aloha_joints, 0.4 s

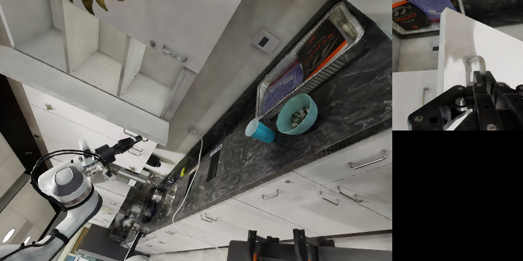R joints -4 -53 32 -147 -9 145 42, 428 192 564, 79 -15 -59, 18 98 -1, 9. Camera 70 -543 529, 57 80 -20, 25 -40 -88
[-0.072, -0.926, 0.561, -2.571, -0.154, 2.531, 0.726, 0.10]

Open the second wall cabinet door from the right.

[-0.087, -0.955, 0.627, -2.549, -0.149, 2.488, 0.796, 0.01]
